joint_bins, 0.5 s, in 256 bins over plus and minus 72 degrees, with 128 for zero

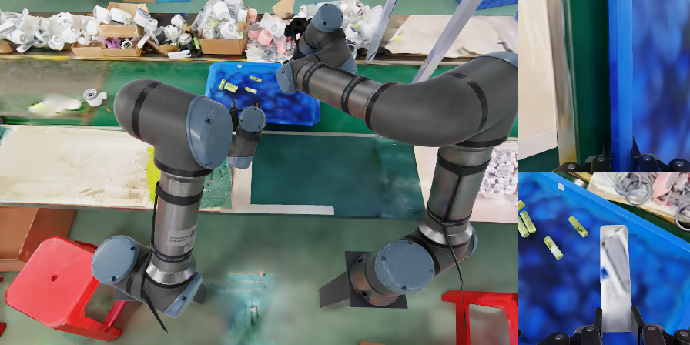R joints -61 -116 -93 -37 91 -1, 704 -110 177, 36 21 -91, 50 -86 0, 28. L joints -113 -127 -116 8 102 -107, 588 22 19, 60 -2 -80, 80 -3 60, 17. Camera -137 -15 947, 47 2 -88, 3 -100 -1

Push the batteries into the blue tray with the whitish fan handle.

128 128 128 128 128 128 0 128 128 128 128 128 128 0
